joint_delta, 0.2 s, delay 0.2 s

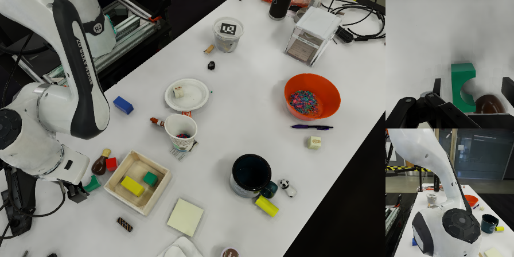R joints -18 28 -23 -126 23 150 -130, 400 -367 33, 0 1 -100, -95 31 1, 76. Camera 783 -306 764, -32 34 -88, 73 68 -1

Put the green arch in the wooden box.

R499520501519504504500499
